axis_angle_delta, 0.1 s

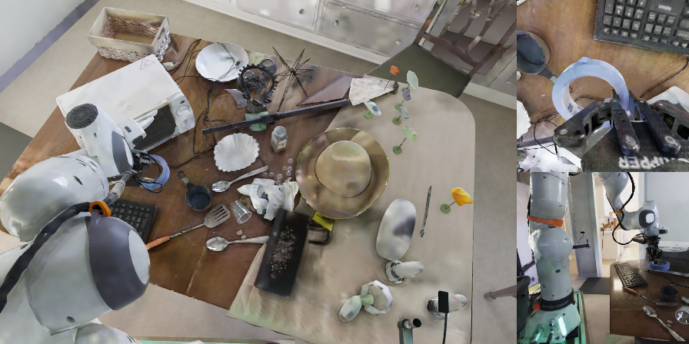R 543 195 130, 13 1 -99, 1 100 1, 18. Camera 82 -193 1038, 46 1 -89, 3 -100 0

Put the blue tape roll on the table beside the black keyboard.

position: 0.6 0.9 -3.7; rotation: -0.52 -0.49 0.70 1.5; gripper: 0.0
